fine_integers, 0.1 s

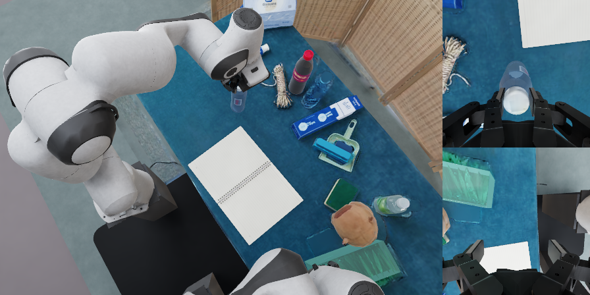R 320 -253 291, -4 1 -100, -100 1 4, 85. L 483 330 210, 0 0 -100, -100 -2 0, 31. Camera 189 -61 1130, 14 25 -96, 87 -50 0
32033,-25301,29117,21934,-22224,-555,8493,48298,32966,21008,22414,-21969,-28,3142

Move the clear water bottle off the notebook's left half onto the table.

32033,-25301,29117,21934,-22224,-555,8493,48616,33199,18115,22412,-22035,-6,5
